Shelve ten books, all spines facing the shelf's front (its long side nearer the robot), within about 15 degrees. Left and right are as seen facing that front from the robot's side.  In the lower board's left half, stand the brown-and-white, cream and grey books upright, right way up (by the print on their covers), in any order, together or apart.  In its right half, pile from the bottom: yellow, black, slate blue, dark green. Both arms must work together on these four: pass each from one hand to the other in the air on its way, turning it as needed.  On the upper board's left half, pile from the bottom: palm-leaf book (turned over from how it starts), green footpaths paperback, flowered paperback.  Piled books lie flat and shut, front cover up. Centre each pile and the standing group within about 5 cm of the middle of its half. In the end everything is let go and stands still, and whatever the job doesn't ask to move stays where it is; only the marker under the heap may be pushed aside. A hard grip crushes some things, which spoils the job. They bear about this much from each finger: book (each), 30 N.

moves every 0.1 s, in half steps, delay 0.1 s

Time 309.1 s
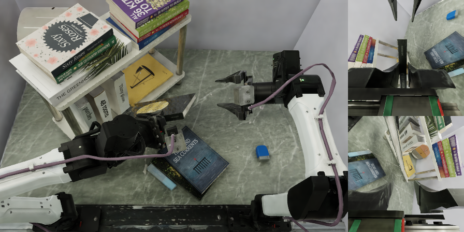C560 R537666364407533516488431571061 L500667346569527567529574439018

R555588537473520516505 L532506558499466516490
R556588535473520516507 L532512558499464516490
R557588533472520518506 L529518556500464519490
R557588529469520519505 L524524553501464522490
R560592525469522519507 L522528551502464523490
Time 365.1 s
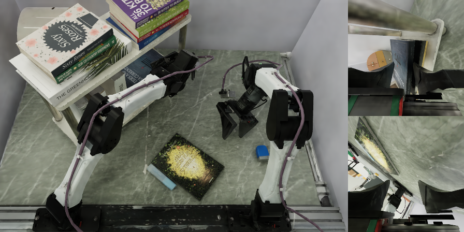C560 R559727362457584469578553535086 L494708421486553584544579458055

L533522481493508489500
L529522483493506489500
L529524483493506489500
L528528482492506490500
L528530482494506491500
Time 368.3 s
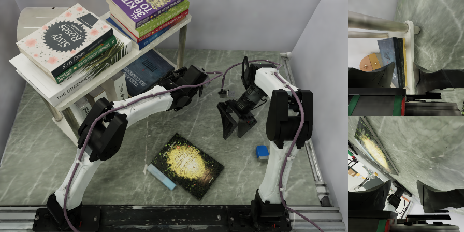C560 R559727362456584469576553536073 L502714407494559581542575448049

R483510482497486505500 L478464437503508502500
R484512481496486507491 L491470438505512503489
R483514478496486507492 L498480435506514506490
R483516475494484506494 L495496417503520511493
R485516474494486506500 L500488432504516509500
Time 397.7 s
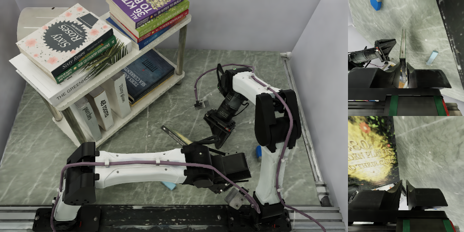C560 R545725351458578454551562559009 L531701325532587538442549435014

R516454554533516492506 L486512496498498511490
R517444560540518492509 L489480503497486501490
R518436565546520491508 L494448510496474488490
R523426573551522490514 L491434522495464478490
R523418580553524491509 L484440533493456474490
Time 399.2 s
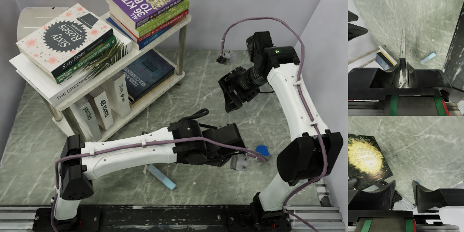C560 R552688370462590522572514568048 L524689336531584545489551414014

R510466549524510499500 L463448545494444464490
R507480545520508498500 L461448547494444461490
R507488542515506498500 L463450545494444461490
R507488542514506500500 L462452542494444461490
R507488542514506500500 L463454541494444461490
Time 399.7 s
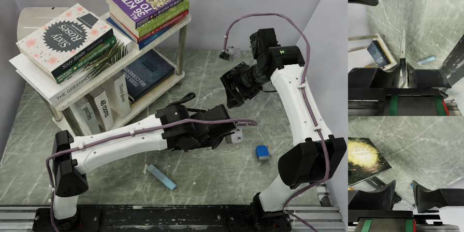C560 R553685371463589527573510567048 L518685343530581551520547414014

R504490538514506500500 L464456539494444461490
R503496530510504499500 L464456539494444461490
R500502519 L463456541494444461490
R500504512 L463454541495444459490
R499506506 L463452541496444457490
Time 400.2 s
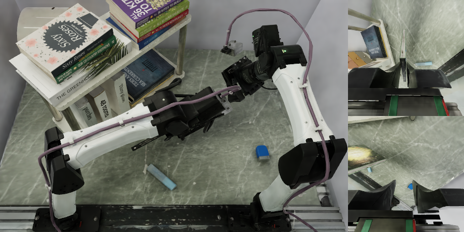C560 R554683376464587534575505566048 L512681350525578557552539424014

R499506502 L461452539496444457490
R498506499 L463452536498448458490
R499504497 L468456532498454461490
R499504497 L474460526500460467490
R499502497 L485466517501470472490
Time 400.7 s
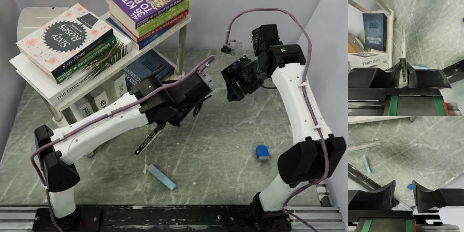C560 R554683377464587534575505566048 L506678357521575562577527442014

R499502497 L487468513499474476490
L489470514499476476490
L485468517499476476490
L484468518501476475490
L485470517500476477490
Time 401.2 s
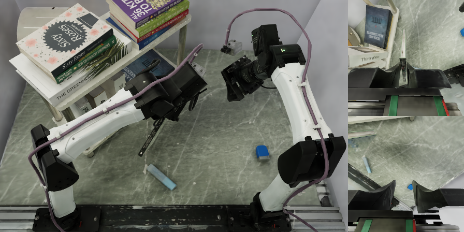C560 R553683377464587534575505566048 L503676360518575564585521452014

L489468514502480478490
L492470509501484479490
L495470508502488482490
L497470505503492483490
L497470505503492483490
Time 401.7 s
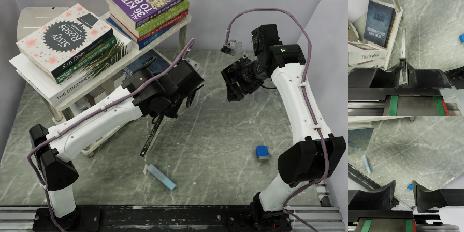C560 R554683377464587534575505566048 L502676361516575565589517458014

L500472504502494485490
L500472504502494485490
L500476504503494488490
L502482501502496489490
L504490500501500494490
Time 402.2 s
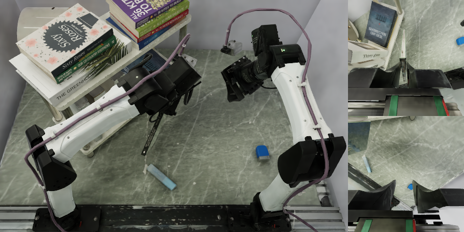C560 R554683376464587534575506566048 L501673362517573566591514461014

L506496501
L508502503
L508502503
L508504503
L508504503
L506504501
L506504501
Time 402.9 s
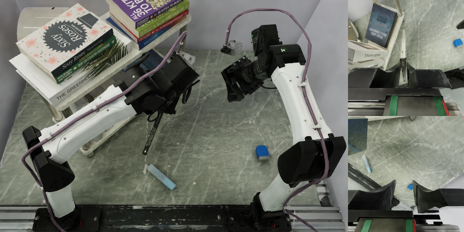C560 R554683376464587534575506566048 L501671362518572567592512462014

L504506500
L504506500
L503506499
L491502511497488493490
L479498522496474483490
L468494532494460475490
L462488535495452471490
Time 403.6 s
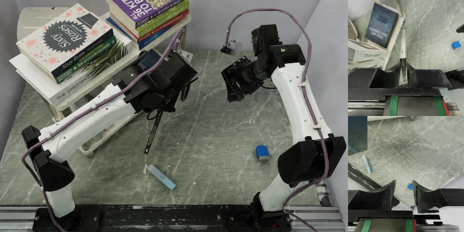C560 R554683376464587534575506566048 L499671365516572567595507469014

L462486531494452468490
L462482526495450466490
L459484524494450468490
L457484523494450468490
R498484515513508499500 L461484518496460476490
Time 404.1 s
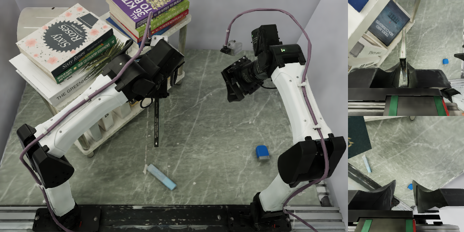C560 R554683376464587534575506566048 L492669373510571570599488498014

R497468531528518496500 L465488514498470485490
R481452531542522493500 L477492502498482492490
R466438524554524493500 L484496495499490494490
R449430506560522495500 L488496493499492497490
R447428502563524497500 L488496493498494499490
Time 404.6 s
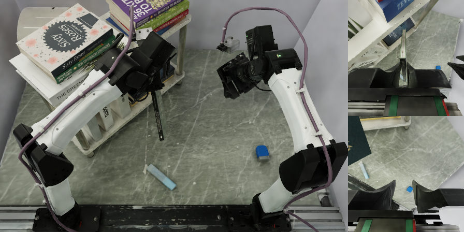C560 R550680379469582547578495562048 L490668375507571570598482508014

R444434503566526501500 L488498493
R441440503566528504500 L488498493
R440444502568532507500 L490496494
R438440501570534513500 L490496494
R439438495571536518500 L490494496
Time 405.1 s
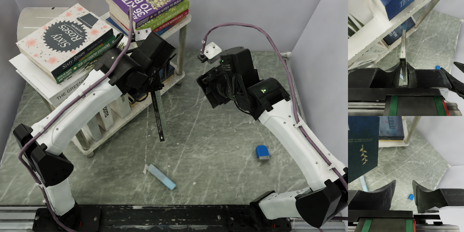C560 R534673373472564572580474554048 L489668375506572569598482510014

R441436492571538526500 L494492499
R468442502556534523500 L494492499
R473442495553536528500 L497494501
R471444486553536533500 L499496502
R479456485543532529500
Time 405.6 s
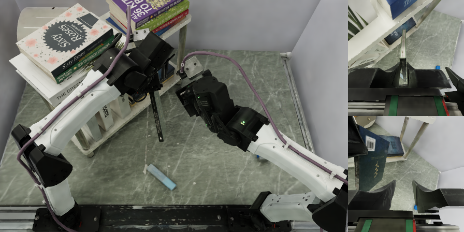C560 R521669369476538589585465538048 L488668374506572569598481511014

R470464469539528532500
R473464467539530536500
R468476457538532538500
R459496444532528536500
R465506447525528535500
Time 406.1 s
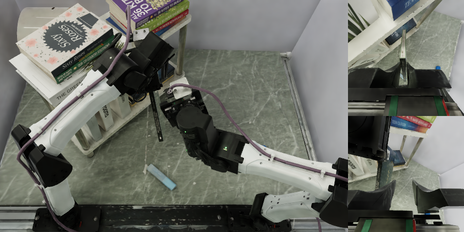C560 R508668358478514597592470525048 L488668374505571570598482511014

R470514446522528533500
R490506463516524527500
R491514461514522527500
R490522463509520527500
R484534457506518528500
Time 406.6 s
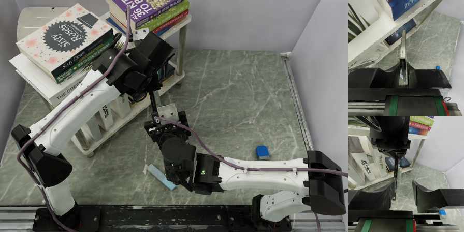C560 R500671350483503599597480517048 L488667374506571570598482511014

R482538458505512522500
R494538472504512512500
R506532487501510506500
R509532494500508500500
R509532496500506496500
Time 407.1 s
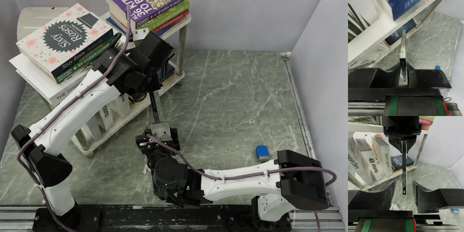C560 R494677344485499599598487514048 L488667374506571570598482511014

R508534495499506494500
R508534495498506492500
R509532494498506492500
R510530495498504492500
R508532495499504490500
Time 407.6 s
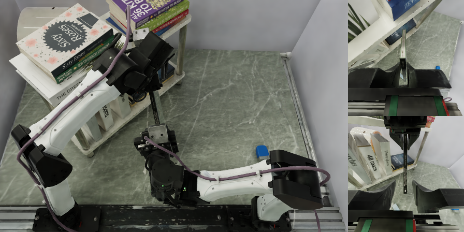C560 R493681345486499599598485513048 L488667374506571570598482511014

R510528495500504493500
R510526495500504493500
R513520494
R513514494
R513512494
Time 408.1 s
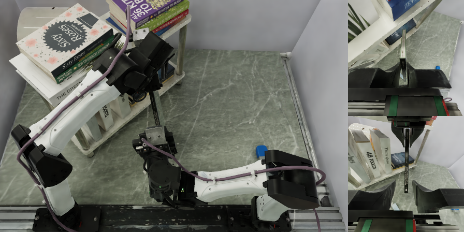C560 R492683345486500599598483513048 L488667374506571570598482511014

R515514495
R512512496
R508506498
R506500499
hold
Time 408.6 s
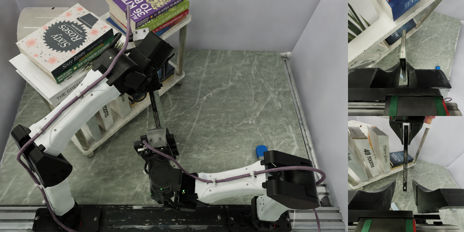C560 R494684344488500599598482512048 L488667374506571570598481511014

hold
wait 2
R497510517499496502500
R492518532496494502500
R490518531495494504500
R490520539495494504500
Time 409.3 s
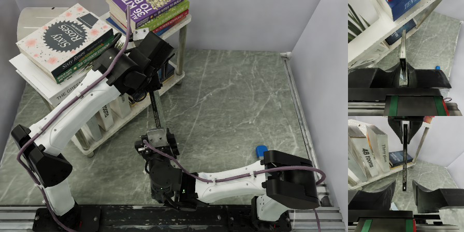C560 R495685346489500599598482511048 L488667374506571570598481511014

R489520536495492504500
R489518536495492504500
R489516529496494502500
R491516522496494502500
R492516521
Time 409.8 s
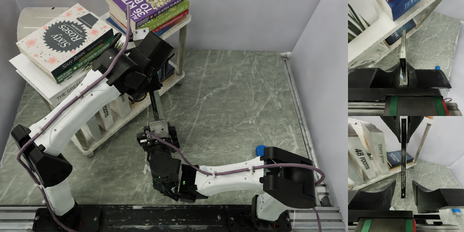C560 R494688351487502599598483513048 L488667374506571570598481511014

R495514523496498502500
R499512525
R500514523
R498510522497500501500
R497508517497498501490
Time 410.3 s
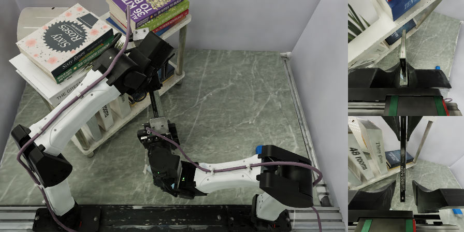C560 R495689354488503599598483512048 L488667374506571570598481511014

R495508511499498502490
R495504508498498503481
R493502507498498503481
R495502508498498503481
R495502508498498503483
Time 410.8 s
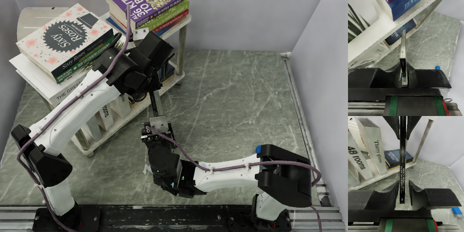C560 R495690355488503599598482512023 L488667374506571570598481511014

R496500507500498504486
R497500505499500502489
R498498503501500503489
R498498503499500502494
R498498503501500503494
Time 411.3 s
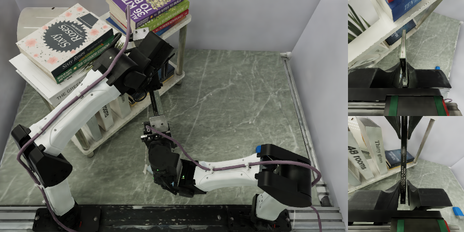C560 R495690355487504599597482513014 L488667375506571570598481511014

R499498502501500503494
hold
hold
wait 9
L499502497498500499532
L498502496498500499532
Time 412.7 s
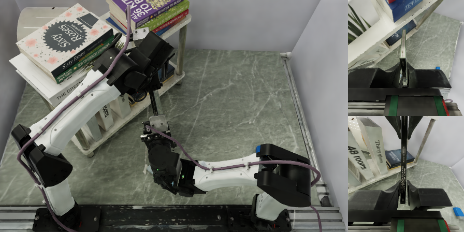C560 R494690356487504599598483513014 L488667375505571570598482511015

L490496478495498504528
R499492497 L477490457492496509500
R499494494497500508490 L482476435489504507500
R499498494496500514490 L487470419486512508500
R500498496496500514490 L487482426486514508500
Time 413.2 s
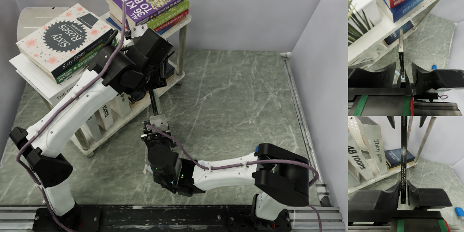C560 R494692356487504599598484513014 L489662371509570571597478510044

R506494501492502524490 L476482421482522503507
R513490506492504532490 L464486418479528499507
R516488508493504531490 L464492426481528500505
R524478510493508538490 L458490420482534496508
R527476510491508544490 L451498420480538495507
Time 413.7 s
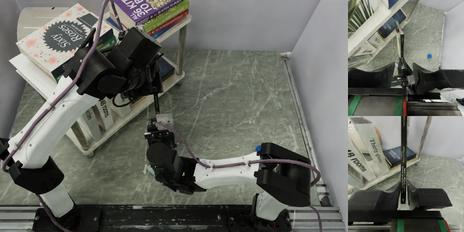C560 R495694357488508599599497512014 L488652359525571566595469497052

R522478507493506538490 L459518437480534502505
R526482507491508541490 L462522432482538498507
R526484507489508545490 L468524423483544497507
R531486510487510551490 L469534414489546491512
R535486512487512555490 L476526410499546483507
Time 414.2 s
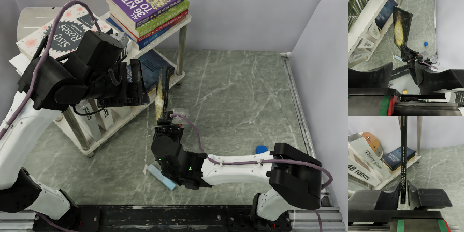C560 R499693360491512599597523506014 L479648344545571555589460479066

R534486510487512555490 L493538409507546478511
R531486507485512554490 L510546416510546476507
R524488503490510543490 L521546447509536482505
R524486503491510541490 L532556456511534483508
R523484505491510541490 L539562461513534482507
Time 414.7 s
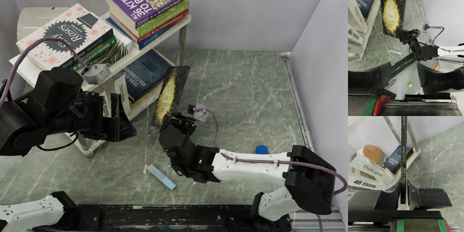C560 R503693362494518598588548497014 L474653328565560548576449460078

R523484505493510538490 L538568462511532486505
R526480504492512540490 L534570460512532484500
R526480504492512540490 L535564467513530482500
R524482503493510538490 L535574470510528485500
R525478506492512542490 L526574474503522495500
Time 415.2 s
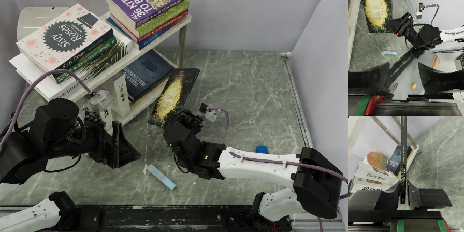C560 R506693364494524597576564489014 L477664319578548540562445444085

R525478506491514544490 L520560479501516498500
R521478504492512540490 L516556489497512505500
R522476507491514544490 L512546496496508507500
R520472510491514549490 L510536499496506507500
R514468516493514545490 L509532501496506507500
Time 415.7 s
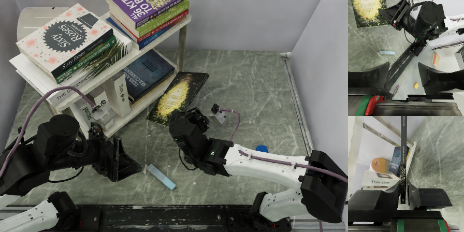C560 R510694365495531595559577478014 L479670316583543536556444439085

R507464519495512539490 L507534500495506508500
R500460519499510532490 L507536500495506508500
R495454520501510529490 L506536499496506510500
R491448522505510526490 L506532499496504510500
R491450522506508520490 L504520500496502507500
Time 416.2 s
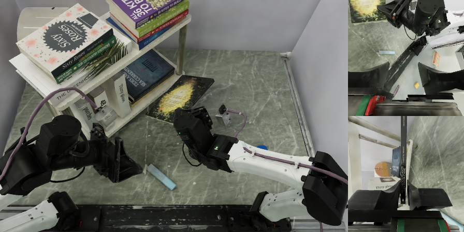C560 R512694367495537593544584469014 L479672315583545534555444438085

R491458522508508514490 L503510502
R493466519506506509490 L500506500
R495464516506506509490
R494460513508504510490
R494456513508504510490
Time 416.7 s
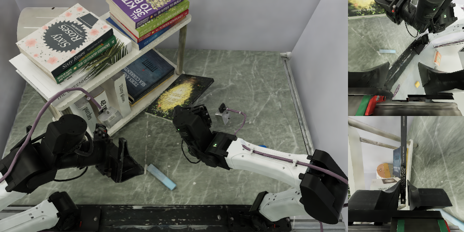C560 R511694369495538593541585467014 L480674316582547533556445439085

R494456513509504508490
R497456512509506508490
R497460512509506508490
R500474507507504504490
R504486505504504500490
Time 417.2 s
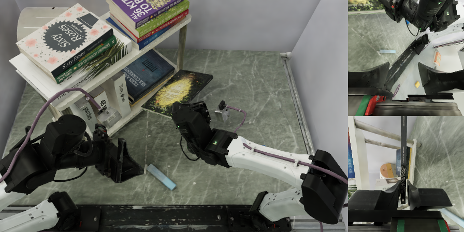C560 R510690370494535593537588469014 L480674316582547533556445438085

R507494504504504500490
R507492504
R505494503
R503496502
hold
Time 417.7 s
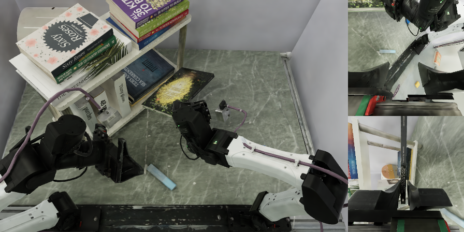C560 R510689371495534594536588470014 L480674316582547533556445438085

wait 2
R502504497
R502504497
R502504497
R502504497
R502504497
R502504497
R491502511
R480500525499496497490
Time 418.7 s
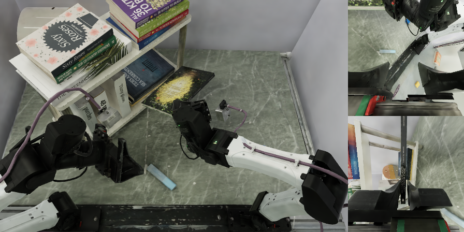C560 R510688371496533594536589471014 L480674316582547533556445438085

R468500539
R454498551
R435496559499494502490
R424494561500492504490
R417494566500492504490
